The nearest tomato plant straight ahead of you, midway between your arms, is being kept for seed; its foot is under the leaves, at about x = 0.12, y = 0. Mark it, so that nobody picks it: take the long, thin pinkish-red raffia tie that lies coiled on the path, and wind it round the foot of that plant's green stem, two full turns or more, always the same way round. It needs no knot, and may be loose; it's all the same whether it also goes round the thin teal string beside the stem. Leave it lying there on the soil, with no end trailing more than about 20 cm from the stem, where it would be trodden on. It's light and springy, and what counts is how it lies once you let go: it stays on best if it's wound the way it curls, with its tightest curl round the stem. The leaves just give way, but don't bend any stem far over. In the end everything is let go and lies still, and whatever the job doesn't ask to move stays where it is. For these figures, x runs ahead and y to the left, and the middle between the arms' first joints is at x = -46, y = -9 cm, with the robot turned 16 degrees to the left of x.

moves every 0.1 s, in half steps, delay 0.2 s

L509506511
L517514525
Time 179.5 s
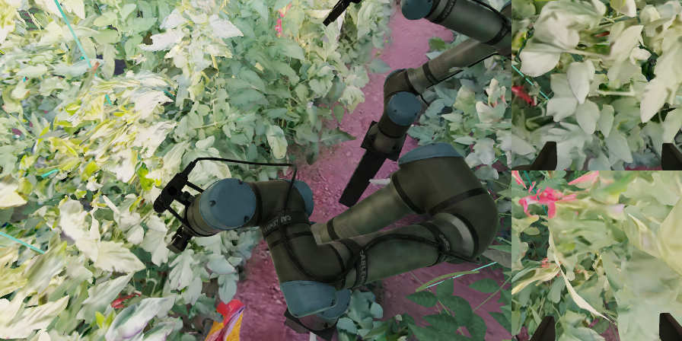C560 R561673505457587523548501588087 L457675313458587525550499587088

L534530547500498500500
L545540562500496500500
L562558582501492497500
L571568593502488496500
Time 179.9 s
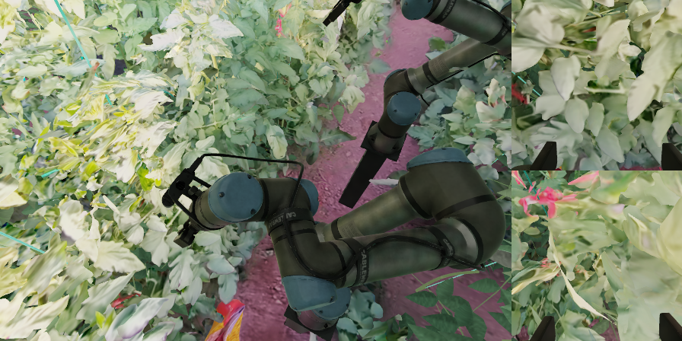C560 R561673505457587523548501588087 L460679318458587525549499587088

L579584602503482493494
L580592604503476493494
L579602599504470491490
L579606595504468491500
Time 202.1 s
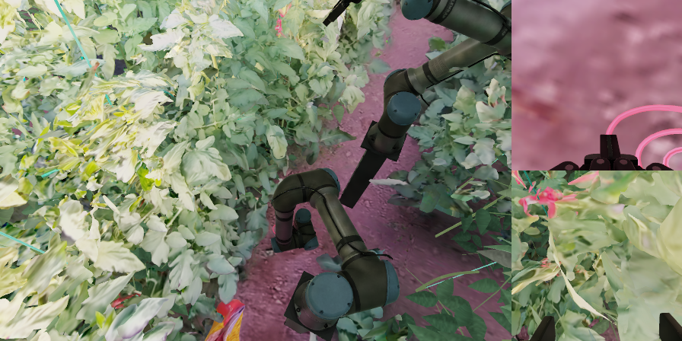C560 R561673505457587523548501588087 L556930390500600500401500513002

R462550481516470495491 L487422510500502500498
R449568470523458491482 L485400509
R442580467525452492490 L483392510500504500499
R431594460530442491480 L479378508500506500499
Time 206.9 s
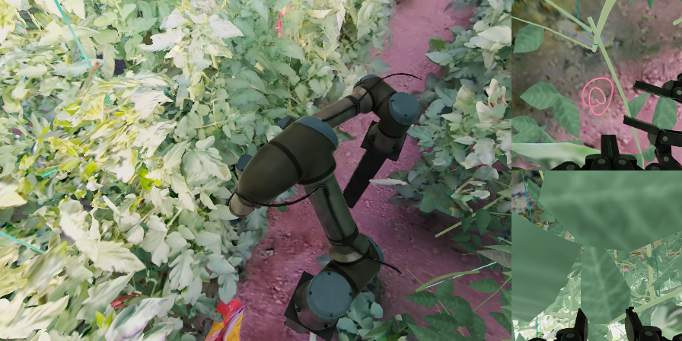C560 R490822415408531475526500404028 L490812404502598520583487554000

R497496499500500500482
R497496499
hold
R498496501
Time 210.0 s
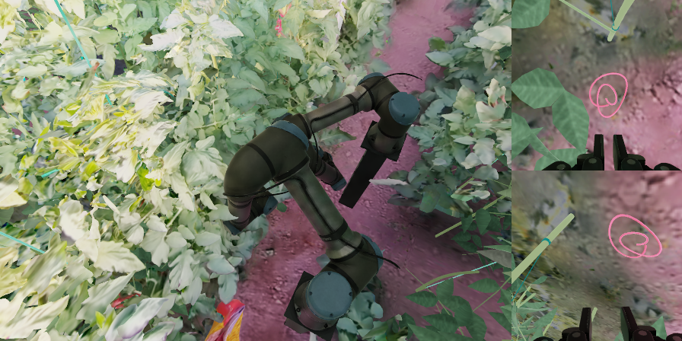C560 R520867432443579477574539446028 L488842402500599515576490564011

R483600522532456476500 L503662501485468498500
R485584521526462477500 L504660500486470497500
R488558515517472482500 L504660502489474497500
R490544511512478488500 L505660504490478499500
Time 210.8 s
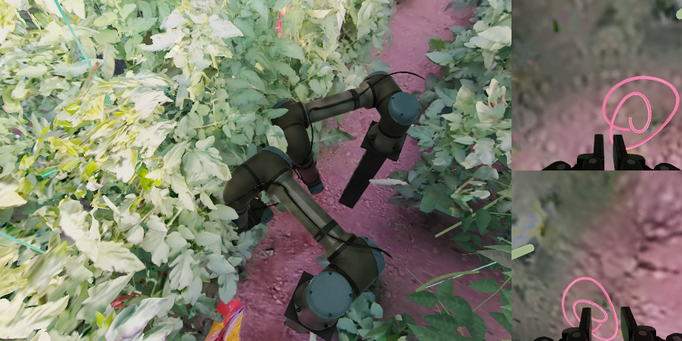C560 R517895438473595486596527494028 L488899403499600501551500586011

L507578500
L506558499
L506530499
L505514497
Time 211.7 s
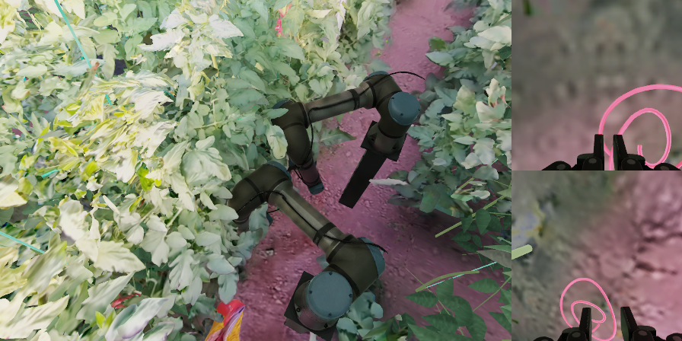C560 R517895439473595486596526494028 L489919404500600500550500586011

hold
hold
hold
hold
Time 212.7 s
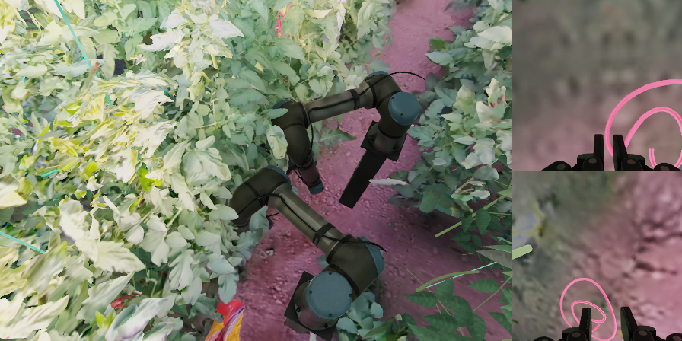C560 R517895439473595486596526494028 L489926402500600500551500586011

hold
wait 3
L498500504498500501500
hold
hold
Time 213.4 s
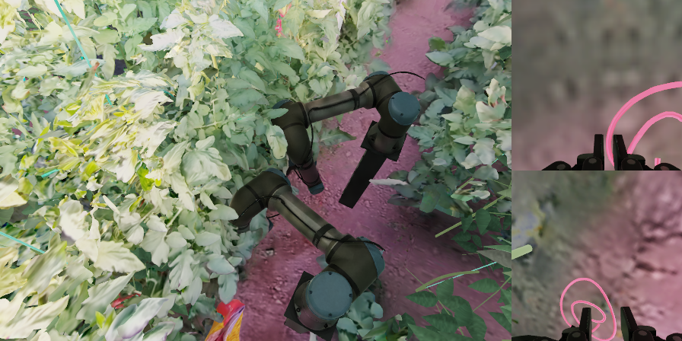C560 R517895439473595486596526494028 L490929402500600500551500586011

hold
L500502500
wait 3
L500502500
hold
hold
L502502499
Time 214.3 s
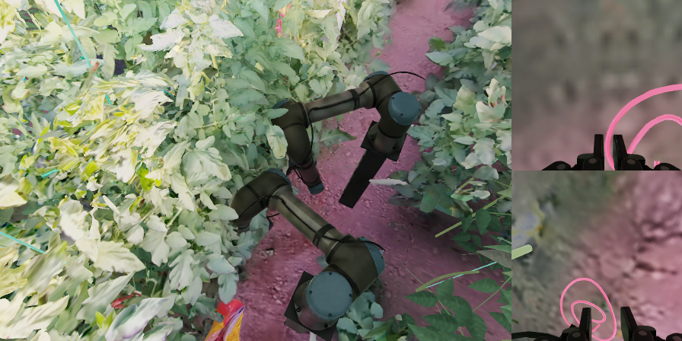C560 R517895439473595486596526494028 L489929402500600500551500586011

hold
hold
L498502501
hold
hold
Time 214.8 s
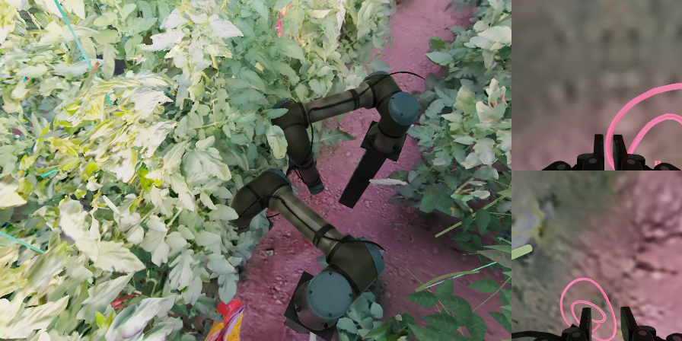C560 R517895439473595486596526494028 L489929402500600500551500586011

hold
hold
L500502500
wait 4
L500498500
L502496499
L502494499
L500494500
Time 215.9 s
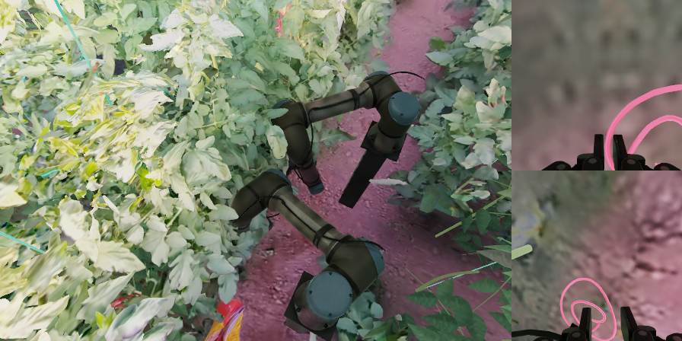C560 R517895439473595486596526494028 L489930402500600500551500586011

L498496504
L498498504
L498498504
L498498504
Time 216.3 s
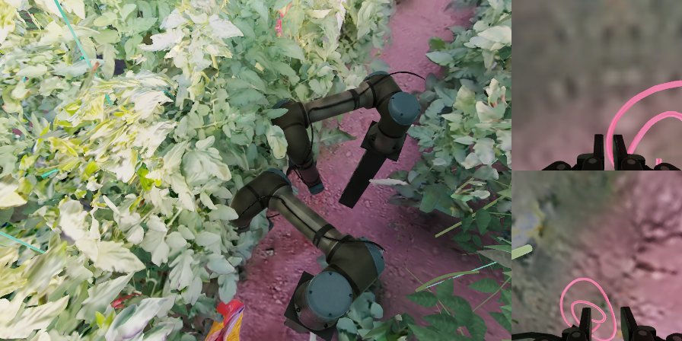C560 R517895439473595486596526494028 L490929402500600499551501586011

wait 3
L500500500
L500502500
hold
hold
L502502496
L502502496
L502502496
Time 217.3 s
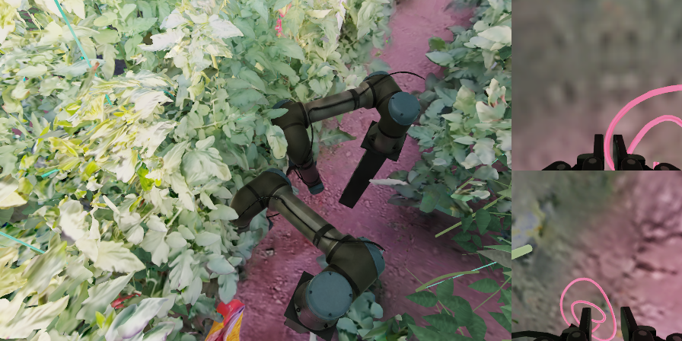C560 R517895439473595486596526494028 L489929402500600500551500586011

hold
L500502500
L500504500
hold
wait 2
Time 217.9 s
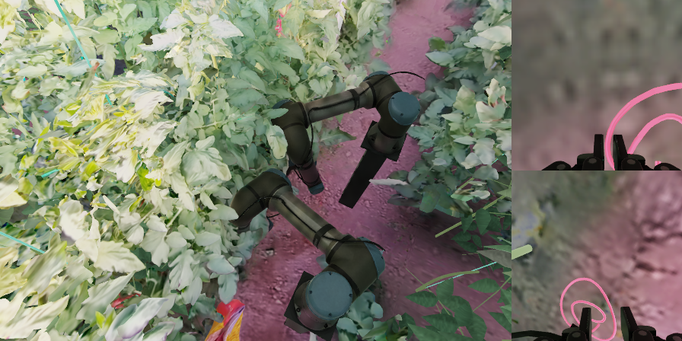C560 R517895439473595486596526494028 L490930402500600500551500586011

L500500500
hold
hold
hold
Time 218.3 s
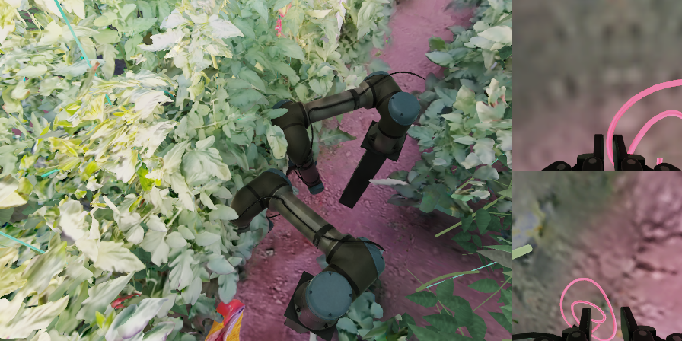C560 R517895439473595486596526494028 L490930401500600500551500586011

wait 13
L500502500
hold
hold
L500500500
L500500500
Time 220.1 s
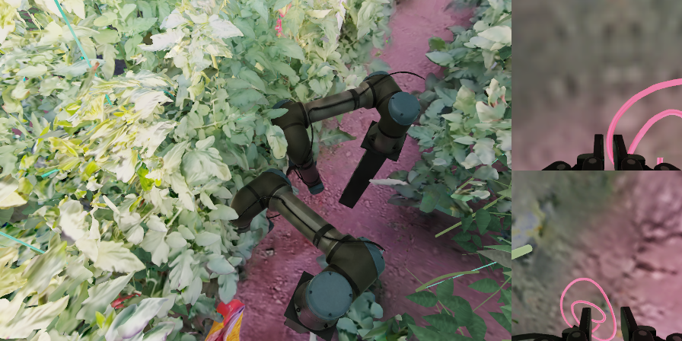C560 R517895439473595486596526494028 L490930401500600499551500586011

hold
L502500496
hold
hold
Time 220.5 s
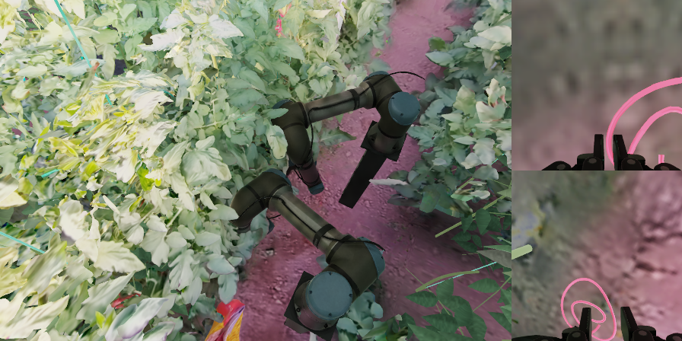C560 R517895439473595486596526494028 L491930401500600500551500586011

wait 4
L502500499499500498489
L500500500500500500489
L500500500500500500489
L498498501
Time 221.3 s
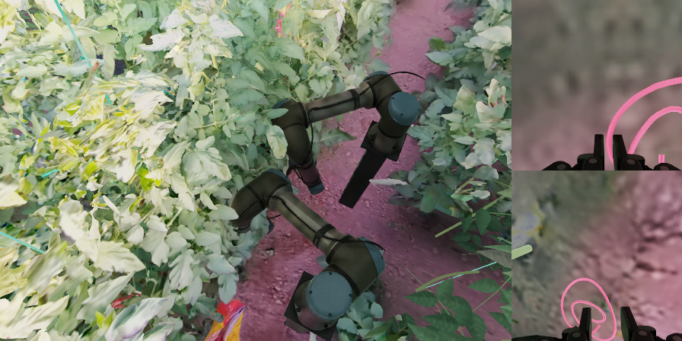C560 R517895439473595486596526494028 L491930400500600499551500586006

hold
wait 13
L499498498500508500499
L500494496500516500499
R488504496 L498492489500534500499
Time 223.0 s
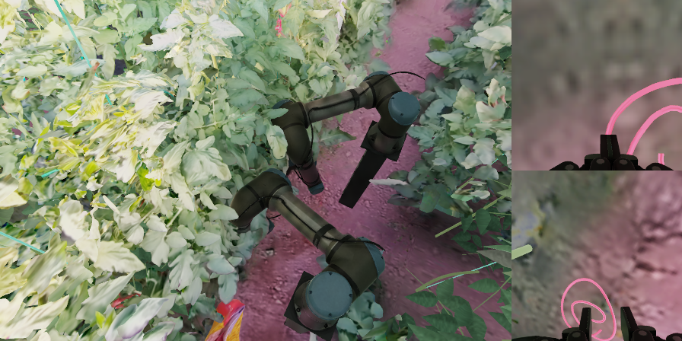C560 R517895439473595486596526494028 L491930400500600500551500586001

R478506490 L496492486500544500499
R460512480503498498500 L495494484499552498499
R452516475506496494500 L497496483499552498499
R445518468509492492500 L497494488502542499499
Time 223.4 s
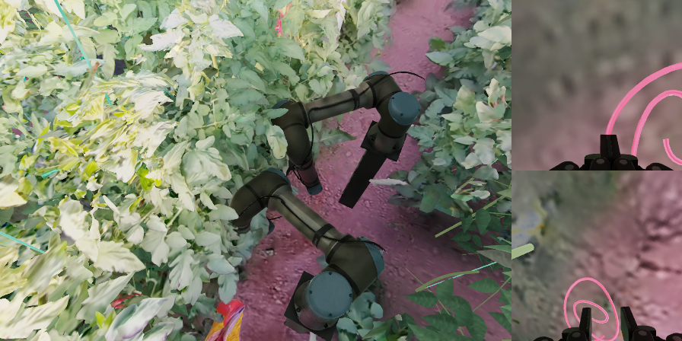C560 R515896437473595487596526494028 L490928399500600500568500573001

R446518465510490489500 L498490489503532501499
R448518461510490489500 L498480501514512496499
R448518461510490489500 L501472509525500492499
R450520460510490489500 L506464522545490489499
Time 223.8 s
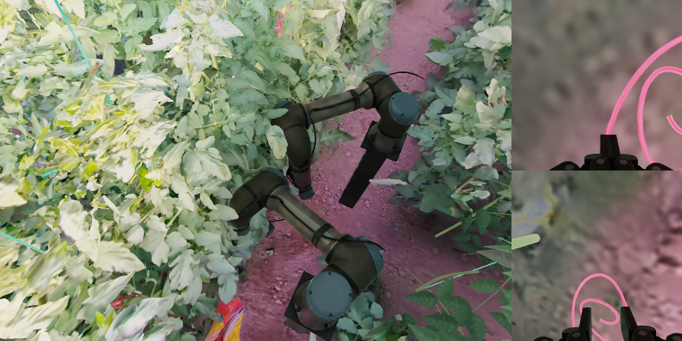C560 R506899432480597491598521500028 L490927397500600501584499554001

R451522458509492492500 L510458531555488490499
R454524455506494494500 L517464539557490493499
R459526457 L521474541551494495499
R473526467 L521486534539498499499
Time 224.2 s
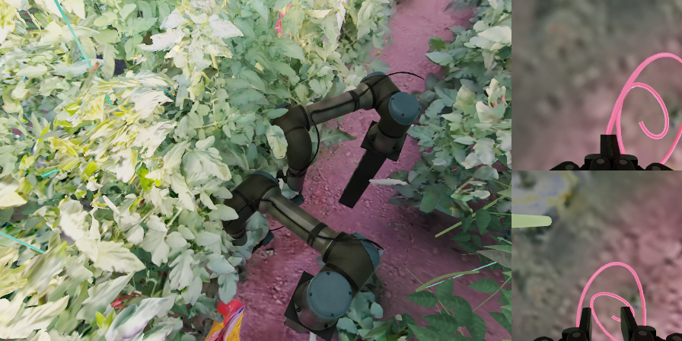C560 R497903424486599496599514506028 L491920402505596529581479555001

R482524474 L516492526528498499499
R494516487 L509498511514500501499
R500508496 L505502504
R504502502
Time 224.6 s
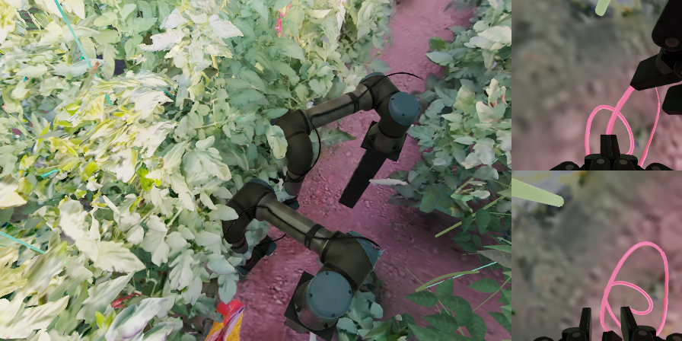C560 R491907418487599496599514507028 L494916408505586550580466550001

L502504499
hold
hold
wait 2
R498512501500506500500
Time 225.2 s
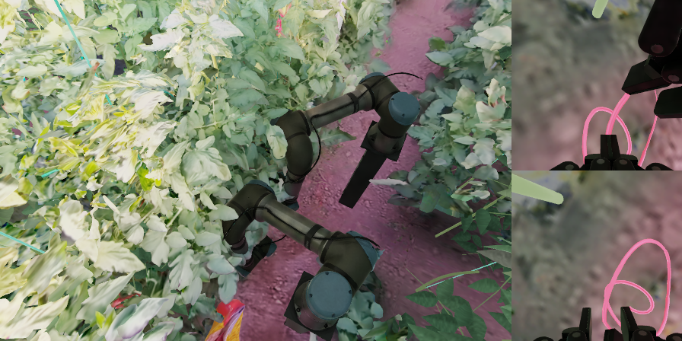C560 R491907418487599496599513507028 L494917408505585552580466549001

R498522501500512500500
R497534499497522499500
R497536499496526498500
R497538499496522498492
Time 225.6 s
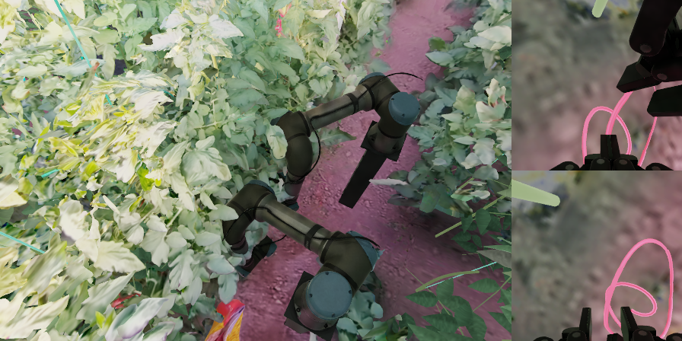C560 R491910418487599497599513502028 L494917408505585552580466549001

R496536500499514498492
R498522501500504500473
R498510501500502500480
R500500500500500500482
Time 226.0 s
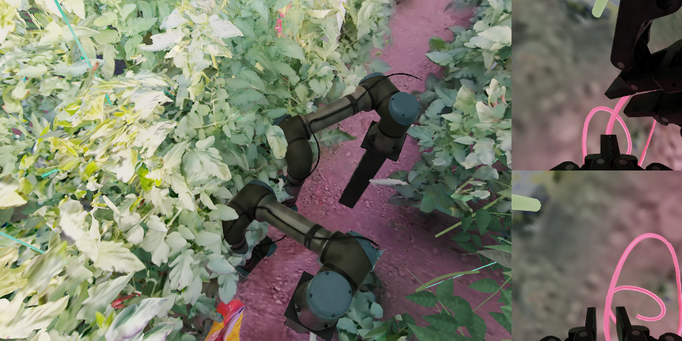C560 R490916418487599496599512490019 L494917408505585552580466549001

hold
hold
hold
hold
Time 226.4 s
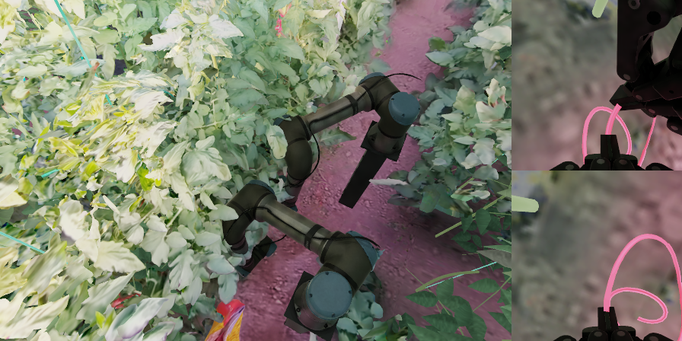C560 R490917418487599497599512490001 L494917408505585552580466549001

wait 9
L500500500500500500521
L500500500500500500521
L500500500500500500520
L500500500500500500507
hold
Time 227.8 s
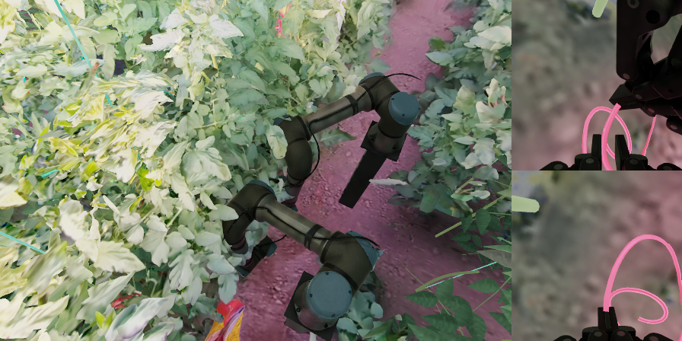C560 R490917418487599497599513490001 L494917408505585552580466549018

hold
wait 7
L498486489
L495472480
L488444461
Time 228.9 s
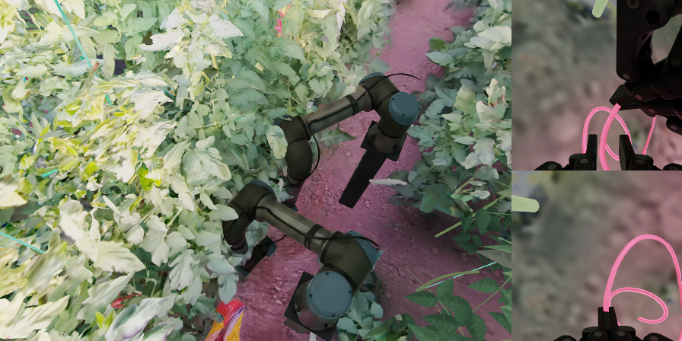C560 R490917418487599497599512490001 L494917408505586552580466549022

L480426451
R503482501 L474398431499496503500
R504466500 L470382424
R507436500497506502499 L466366418498494504500
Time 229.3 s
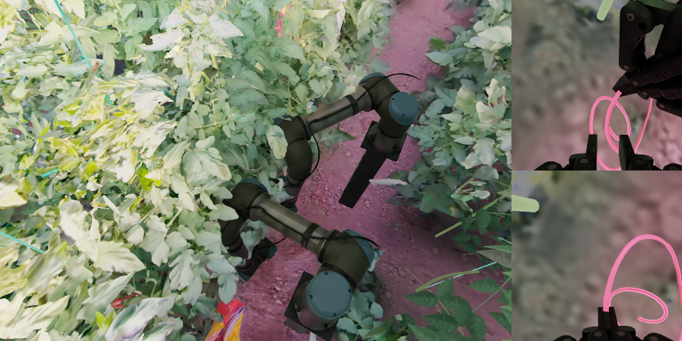C560 R490917418487599497599512490001 L492907400505586551580466549022

R507420500495510503499 L464360419498494504500
R509398499493520504499 L464356421497490507500
R506390499493524504499 L462354422497490507500
R507380493490534506499 L462352427497488507500
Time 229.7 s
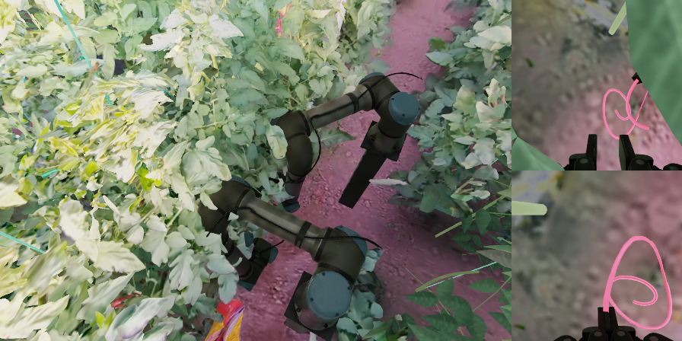C560 R492905418486599495598513485001 L487883385502587550579468553022

R504374488489538509499 L462350430497488507500
R503374482488552515499 L465348435495486508500
R497374480487560517499 L464348438494486509500
R493384476485570521499 L465346439495486510500
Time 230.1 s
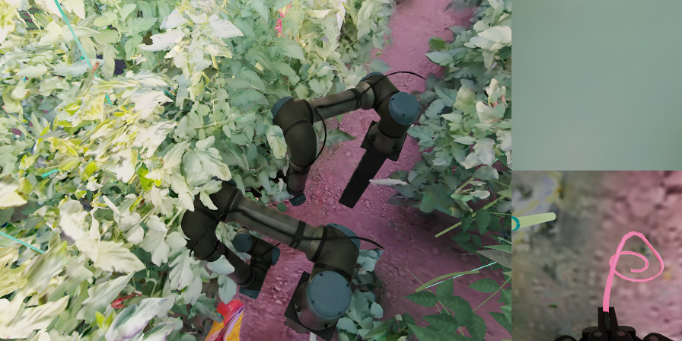C560 R493883417480598493592516464001 L480857372495588548576472559022

R488390477483572522499 L466344441495486510500
R481400477481574523499 L468342444495486510500
R475402478480572521499 L468342447494484509500
R462402476482572520499 L469342449494484509500
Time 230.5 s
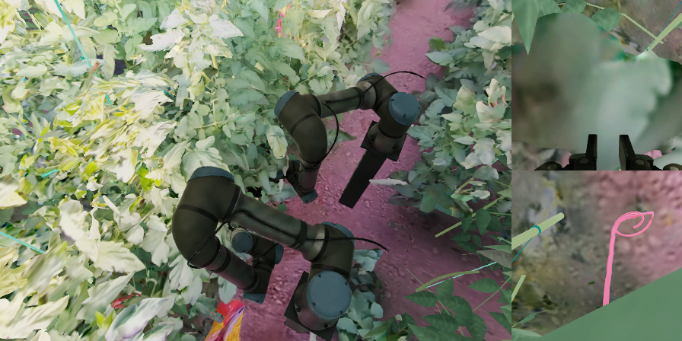C560 R491862413464593496565521427001 L475829361485589544571479567022

R457398475484574519499 L470342451495484508500
R445400480484574519499 L472340454495486510500
R440402483483574522499 L472340454495486510500
R424418490481572519499 L475338455495486510500
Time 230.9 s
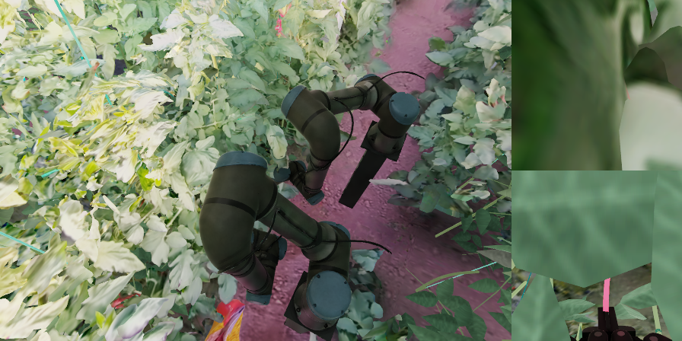C560 R484844408452588505522517404001 L469800351477589539565485574022

R411430493480574517499 L475338455496484509500
R403460510489568493499 L477338458496486509500
R401480523497564472499 L475336459495486508500
R409492539507556451499 L478336460495488508500
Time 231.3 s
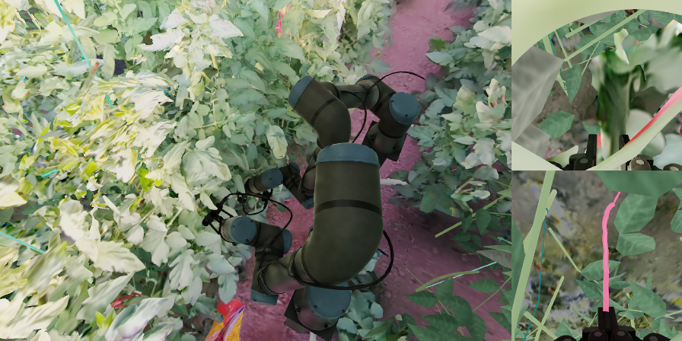C560 R470830406449584519475506403001 L465771343469589533559491580022

R418494543517554447499 L478334460495488508500
R421498562524554455499 L480336460497492507500
R416504577526558465499 L482334459497492507500
R424510598526556482499 L488340461498494504500
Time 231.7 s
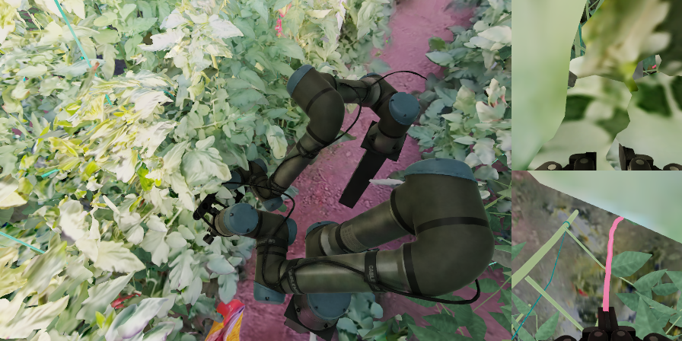C560 R454827413483591537446523419001 L461742336463588528553496585022

R435510601525552492499 L489344462498494504500
R458512603524536493499 L491366466
R470510600520522490499 L492384472
R495512595518508487499 L496418479
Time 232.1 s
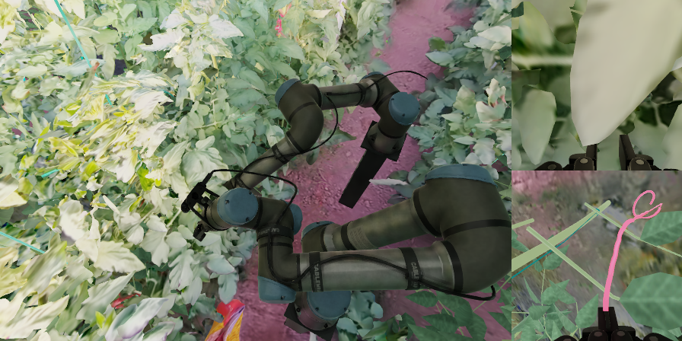C560 R440827429509585552426541446001 L459713329460588525550498587022

R503510589516506488499 L498436485
R516510579514504489499 L499470491
R517508574511502491499 L498484497
R519508558510500494499
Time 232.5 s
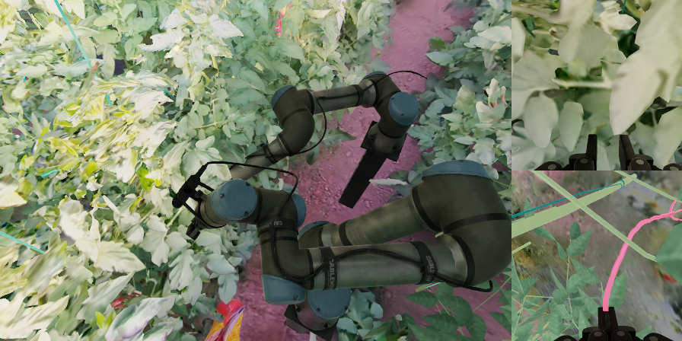C560 R438828446519578560426551457001 L458699325460588525550498587022

R515506552509500495499
R508500528
R505500516
hold
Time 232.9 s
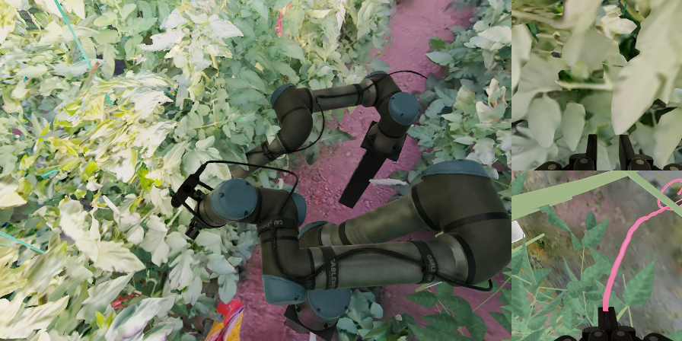C560 R441830456522573564428557460001 L458698325460588525550498587022

hold
hold
hold
hold
